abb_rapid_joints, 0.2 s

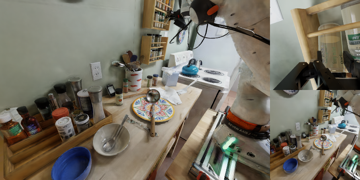R joints 26 37 -84 -88 122 137 -73, 700 -441 578, 96 -26 -11, 28 93 26, 43. Camera 88 565 407, 63 -63 -46, -69 -72 4
MoveAbsJ [25.9,36.6,-83.7,-88.0,121.7,137.3,-73.2], vmax, fine, tool0;
g_MoveTo 43.3;

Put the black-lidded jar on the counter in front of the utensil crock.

MoveAbsJ [33.8,31.0,-89.9,-93.1,122.2,138.4,-76.7], vmax, fine, tool0;
g_MoveTo 3.5;
